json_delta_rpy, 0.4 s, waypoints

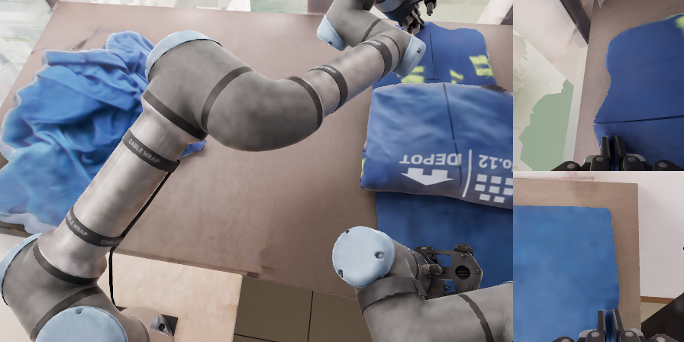R 190 -256 45, 4 -61 -79, -100 -7 0, 10. L 851 -225 42, 32 -58 -75, -93 -7 -35, 9. Camera 63 9 757, 41 14 -90, 16 -98 -8

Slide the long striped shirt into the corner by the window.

{"right": {"position": {"x": -2.0, "y": -10.0, "z": -2.2}, "rotation": {"roll": -0.4, "pitch": 0.3, "yaw": -1.4}, "grip": 0.00}, "left": {"position": {"x": 0.5, "y": -25.2, "z": -6.4}, "rotation": {"roll": -0.8, "pitch": -1.7, "yaw": -2.2}, "grip": 0.00}}
